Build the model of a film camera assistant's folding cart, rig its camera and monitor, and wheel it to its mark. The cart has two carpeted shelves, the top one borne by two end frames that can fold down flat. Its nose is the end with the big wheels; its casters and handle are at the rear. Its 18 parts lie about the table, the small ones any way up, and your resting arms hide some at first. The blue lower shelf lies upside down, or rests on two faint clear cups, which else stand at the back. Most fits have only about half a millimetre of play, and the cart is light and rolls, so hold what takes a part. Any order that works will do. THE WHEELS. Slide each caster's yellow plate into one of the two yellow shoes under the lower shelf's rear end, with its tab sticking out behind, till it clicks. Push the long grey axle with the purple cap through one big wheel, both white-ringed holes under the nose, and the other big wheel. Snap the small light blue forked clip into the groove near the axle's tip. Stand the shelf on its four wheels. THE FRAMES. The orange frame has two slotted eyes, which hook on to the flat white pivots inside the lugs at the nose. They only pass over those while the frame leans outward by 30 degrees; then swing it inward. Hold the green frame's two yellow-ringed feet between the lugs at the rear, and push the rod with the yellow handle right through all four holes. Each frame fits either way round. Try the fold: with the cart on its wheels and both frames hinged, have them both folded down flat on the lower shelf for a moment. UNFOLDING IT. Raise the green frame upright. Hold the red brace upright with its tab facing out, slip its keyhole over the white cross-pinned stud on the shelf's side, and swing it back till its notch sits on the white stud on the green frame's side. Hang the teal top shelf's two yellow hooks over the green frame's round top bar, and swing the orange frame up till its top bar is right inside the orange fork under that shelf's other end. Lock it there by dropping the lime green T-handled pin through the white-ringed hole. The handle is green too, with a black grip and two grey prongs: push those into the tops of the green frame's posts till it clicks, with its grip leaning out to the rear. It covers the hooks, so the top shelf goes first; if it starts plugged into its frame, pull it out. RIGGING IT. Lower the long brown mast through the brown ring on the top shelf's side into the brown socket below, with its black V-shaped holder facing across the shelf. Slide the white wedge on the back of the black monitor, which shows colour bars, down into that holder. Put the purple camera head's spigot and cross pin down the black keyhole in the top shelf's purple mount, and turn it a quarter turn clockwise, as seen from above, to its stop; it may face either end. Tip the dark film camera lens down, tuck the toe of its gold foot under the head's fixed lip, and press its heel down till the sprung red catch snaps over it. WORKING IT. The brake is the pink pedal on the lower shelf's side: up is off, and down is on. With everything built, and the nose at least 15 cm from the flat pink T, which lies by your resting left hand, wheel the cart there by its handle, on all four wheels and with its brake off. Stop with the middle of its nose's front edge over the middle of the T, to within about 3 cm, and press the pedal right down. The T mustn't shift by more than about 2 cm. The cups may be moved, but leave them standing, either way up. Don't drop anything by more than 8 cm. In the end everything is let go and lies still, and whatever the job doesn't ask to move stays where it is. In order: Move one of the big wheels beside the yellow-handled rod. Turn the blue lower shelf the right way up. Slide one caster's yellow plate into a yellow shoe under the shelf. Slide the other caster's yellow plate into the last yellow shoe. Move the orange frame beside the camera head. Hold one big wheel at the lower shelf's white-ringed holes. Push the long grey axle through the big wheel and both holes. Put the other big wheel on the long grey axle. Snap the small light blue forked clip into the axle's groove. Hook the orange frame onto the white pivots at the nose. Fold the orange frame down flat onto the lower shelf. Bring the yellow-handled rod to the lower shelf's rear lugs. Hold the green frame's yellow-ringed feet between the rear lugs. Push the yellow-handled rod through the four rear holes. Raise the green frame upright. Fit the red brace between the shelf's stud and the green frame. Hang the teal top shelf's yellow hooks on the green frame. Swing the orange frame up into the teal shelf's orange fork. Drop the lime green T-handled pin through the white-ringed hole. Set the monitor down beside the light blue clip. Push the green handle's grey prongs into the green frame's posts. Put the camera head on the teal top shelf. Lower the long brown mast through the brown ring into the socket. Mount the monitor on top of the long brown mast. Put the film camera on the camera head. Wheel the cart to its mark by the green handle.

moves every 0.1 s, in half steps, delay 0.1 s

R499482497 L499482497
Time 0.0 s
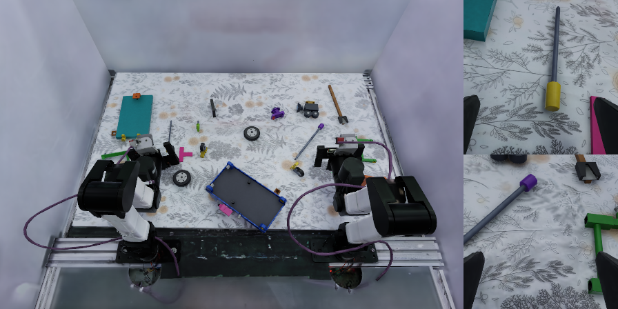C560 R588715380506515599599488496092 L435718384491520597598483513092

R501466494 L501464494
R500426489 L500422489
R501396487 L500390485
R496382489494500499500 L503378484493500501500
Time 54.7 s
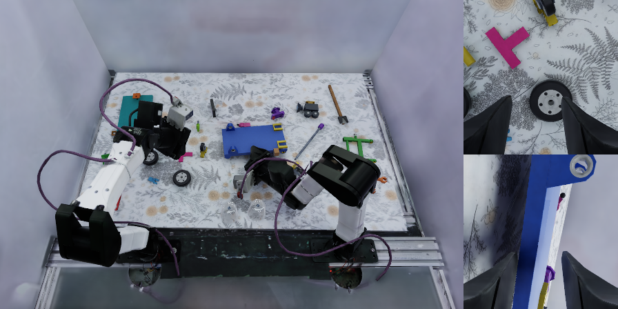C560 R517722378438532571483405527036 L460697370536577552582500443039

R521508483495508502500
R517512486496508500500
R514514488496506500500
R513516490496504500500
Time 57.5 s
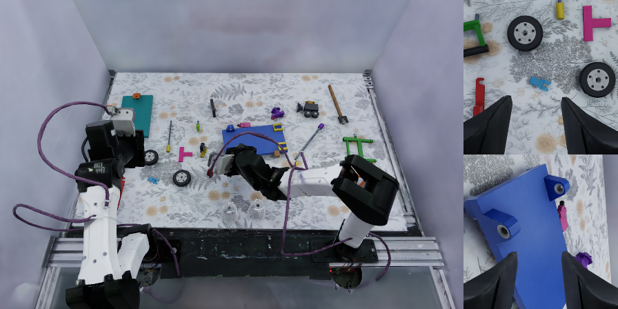C560 R502710373455543578525422557036 L431681357500566575600501499039

R487526499465544520500 L499482497
R487524499470546520500 L499480497
R486522498472546520500 L500480500
R486520498473548521500 L500482500
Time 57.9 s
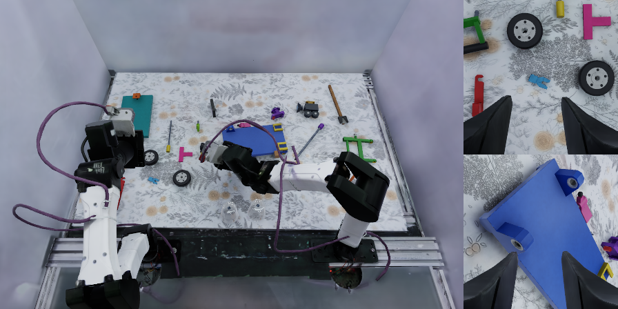C560 R499711373464549579546435561036 L430680357500565576600500500039

R487516499475548522500 L502492501
R489514500478550521500
R490516498480550520500
R490516498482550521500
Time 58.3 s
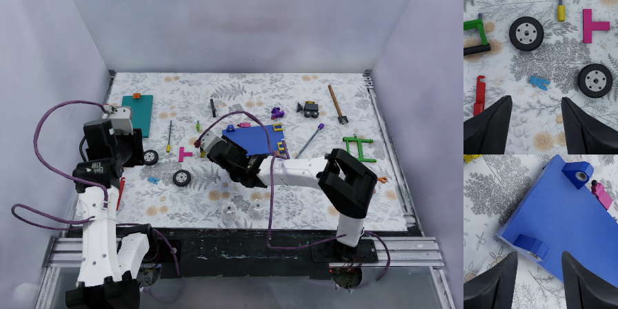C560 R495711374474553581567450554036 L430679357499565576600500501039

R491516496485550520500
R490514498487552520500
R490512498490552522500
R492512499493552521500
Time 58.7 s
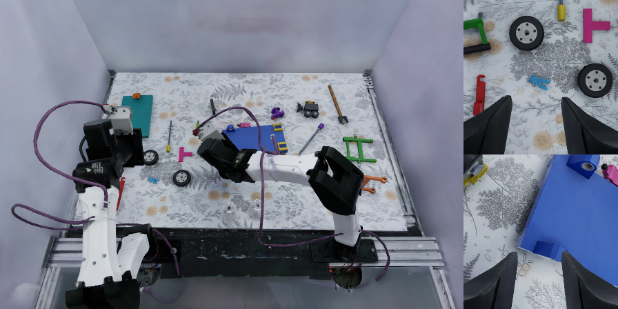C560 R491711374484555582585465540036 L430679357499565576600500501039

R494512498496552520500
R494512499500552520500
R494510499502552520500
R496510498506552522500
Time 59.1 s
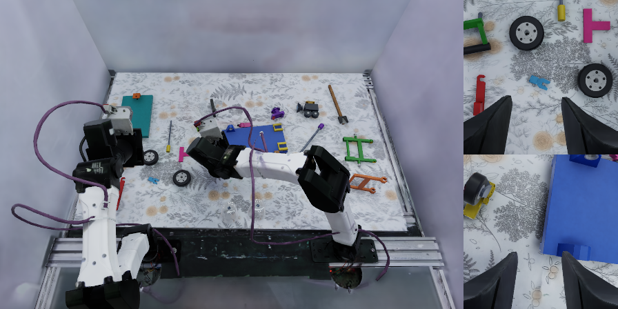C560 R487712375494555583596480520036 L430679357499565576600500501039

R496508500508552521500
R488512502511552520500
R481516503511550520500
R473528501510540511500
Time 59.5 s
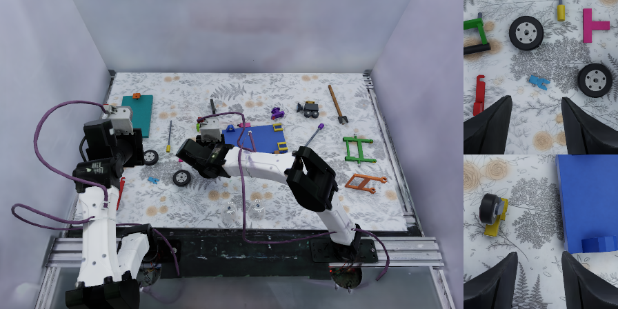C560 R482712376504553585600497497036 L430679357499565576600500501039

R476536500508528501500
R480536500507520494500
R487532501505514489500
R491524500505510489500
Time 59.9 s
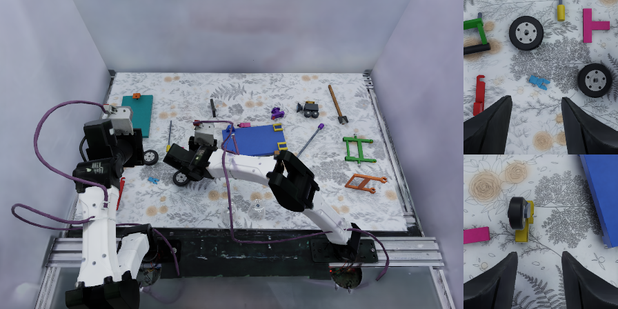C560 R475717376510552585599504486036 L430679357499565576600500501039

R500514500504508486500
R504514500505506485500
R504512500505504485500
R504516500503502482500
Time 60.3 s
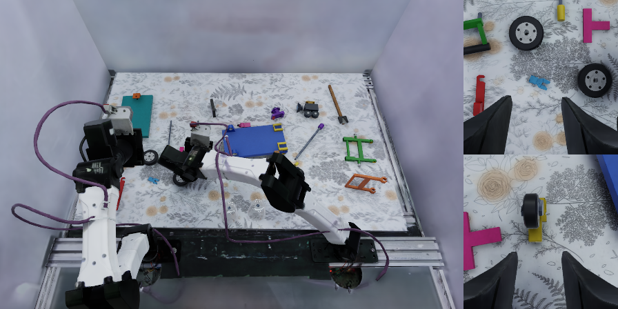C560 R472719377511552585598507483036 L430679357499565576600500501039

R503518497503502482500
R503516499503502482500
R503516499503502482500
R510514498503502482500
